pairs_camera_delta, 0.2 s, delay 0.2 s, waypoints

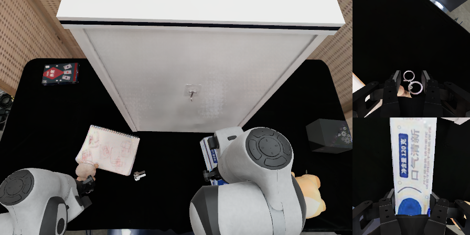R 136 169 618, -1 38 93, 98 -19 9, 49. L -320 259 721, 0 37 93, -79 57 -22, 36. Camera 800, 1 -37 -93

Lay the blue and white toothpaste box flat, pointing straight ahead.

R: position x=-64 y=+6 z=-5 rotation rx=+0.5 ry=+2.6 rz=+6.1 grip=-40 | L: position x=+2 y=-1 z=+14 rotation rx=+0.0 ry=-0.3 rz=+0.6 grip=-1
